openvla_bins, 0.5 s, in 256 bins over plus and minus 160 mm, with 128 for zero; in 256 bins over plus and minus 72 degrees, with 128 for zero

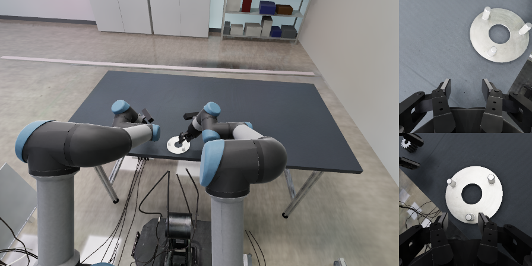R -81 42 1157, -50 53 69, 74 -15 65, 47. L -269 19 1197, 35 48 81, 52 62 -59, 47. Camera 947, 3 -70 -71

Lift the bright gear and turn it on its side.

139 106 112 79 147 167 185 81 133 140 128 125 125 186
